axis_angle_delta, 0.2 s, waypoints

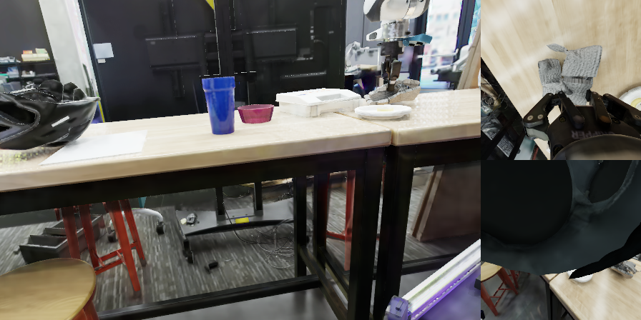R 550 -428 62, 0 0 -100, -76 66 0, 48. Camera -81 594 168, 82 -48 -31, -52 -85 -7

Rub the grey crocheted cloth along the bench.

position: 0.1 -0.4 0.1; rotation: 0.40 0.29 -0.87 0.2; gripper: 0.9
